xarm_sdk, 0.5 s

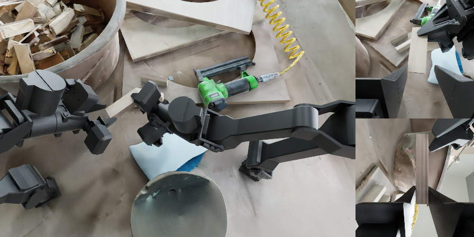R 191 12 173, 66 72 -22, 6 23 97, 14. L 150 87 184, 36 -61 -70, -84 -54 4, 45. Camera -105 -52 715, 38 -6 -92, -12 -99 2
right.set_servo_cartesian([190.6, 11.5, 173.2, 102.5, 6.3, 139.0])
right.set_gripper_position(136)
left.set_servo_cartesian([150.2, 87.4, 184.2, 177.1, -45.2, -55.5])
left.set_gripper_position(448)

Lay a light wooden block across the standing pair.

right.set_servo_cartesian([208.9, -8.0, 161.3, 110.6, -10.7, 127.6])
right.set_gripper_position(0)
left.set_servo_cartesian([145.7, 95.3, 193.6, 176.3, -48.1, -53.8])
left.set_gripper_position(449)
